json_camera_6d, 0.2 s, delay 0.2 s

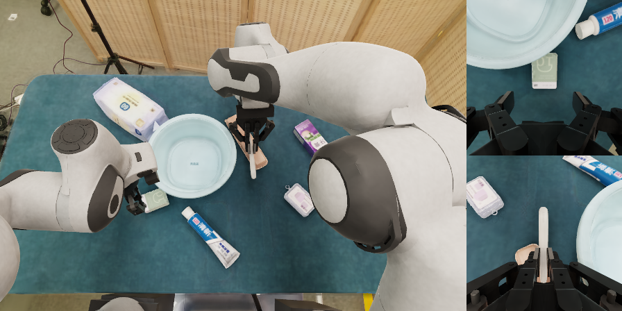R 53 -25 848, 3 83 55, -100 6 -4, 9. L -247 94 756, -1 38 92, 37 86 -35, 75. Camera 858, 1 -38 -93
{"right": {"position": [0.053, -0.025, 0.848], "rotation": [0.062, 0.549, -0.833, -0.998, 0.057, -0.036], "gripper": 0.009}, "left": {"position": [-0.247, 0.094, 0.756], "rotation": [0.929, -0.340, 0.146, 0.370, 0.859, -0.353], "gripper": 0.075}}

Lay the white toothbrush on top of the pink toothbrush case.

{"right": {"position": [0.042, -0.065, 0.894], "rotation": [0.060, 0.539, -0.840, -0.998, 0.060, -0.033], "gripper": 0.000}, "left": {"position": [-0.247, 0.115, 0.800], "rotation": [0.922, -0.354, 0.154, 0.386, 0.856, -0.345], "gripper": 0.075}}
